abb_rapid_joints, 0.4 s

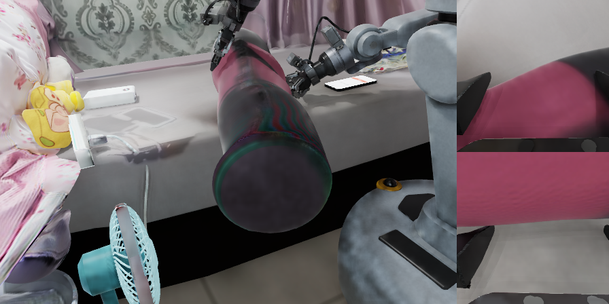R joints -38 78 -47 83 28 -18 2, 345 285 5, 33 80 -50, 92 -40 -4, 98. L joints 37 -2 24 -124 -135 -19 -54, 404 422 129, 52 22 -83, 75 -59 31, 98. Camera -463 773 353, 81 -35 -48, -42 -91 -6
T_ROB_R: MoveAbsJ [-38.0,78.2,-46.5,82.8,27.5,-17.7,2.0], vmax, fine, tool0;
T_ROB_R: g_MoveTo 98.4;
T_ROB_L: MoveAbsJ [37.5,-2.1,23.8,-123.6,-134.5,-19.1,-54.2], vmax, fine, tool0;
T_ROB_L: g_MoveTo 97.9;

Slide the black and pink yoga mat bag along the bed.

T_ROB_R: MoveAbsJ [-38.5,75.4,-46.4,85.4,28.7,-15.4,-0.5], vmax, fine, tool0;
T_ROB_L: MoveAbsJ [36.9,-0.9,23.5,-123.4,-137.0,-17.5,-54.3], vmax, fine, tool0;
T_ROB_L: g_MoveTo 98.4;
